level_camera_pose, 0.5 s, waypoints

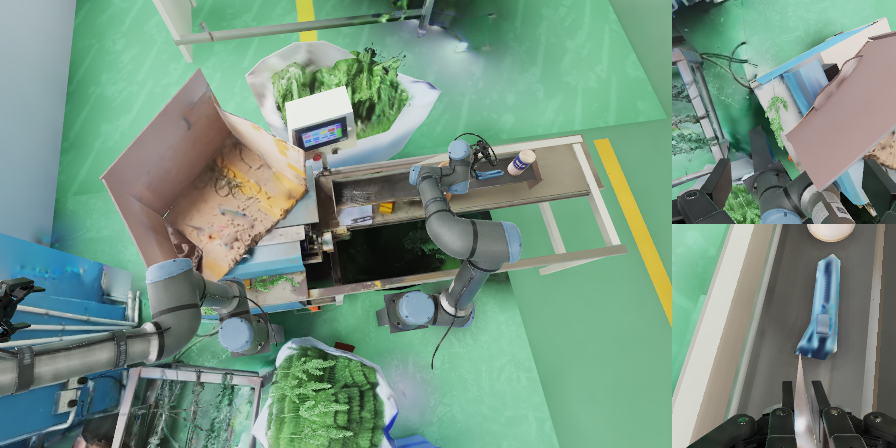R 602 1401 706, 49 85 19, 35 0 -94, 14. L -755 892 65, 4 98 20, 32 -20 92, 87. Camera 1447, 0 95 30, 100 0 0
R650850427549585519535500406014 L311723266504598520532480592087

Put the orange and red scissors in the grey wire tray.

R651859426549585518535500406000
